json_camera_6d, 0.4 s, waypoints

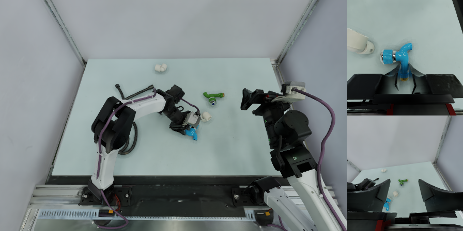R 286 -78 661, -1 -88 47, 99 6 14, 87. L 56 72 925, 64 61 46, -41 78 -47, 22. Camera 853, -2 -51 -86
{"right": {"position": [0.286, -0.078, 0.661], "rotation": [0.157, -0.467, -0.870, 0.988, 0.065, 0.143], "gripper": 0.087}, "left": {"position": [0.056, 0.072, 0.925], "rotation": [0.648, -0.106, -0.755, -0.414, 0.783, -0.465], "gripper": 0.022}}

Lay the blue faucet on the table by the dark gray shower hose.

{"right": {"position": [0.286, -0.079, 0.661], "rotation": [0.157, -0.466, -0.871, 0.988, 0.064, 0.143], "gripper": 0.087}, "left": {"position": [0.055, 0.051, 0.890], "rotation": [0.651, -0.110, -0.751, -0.408, 0.784, -0.468], "gripper": 0.000}}
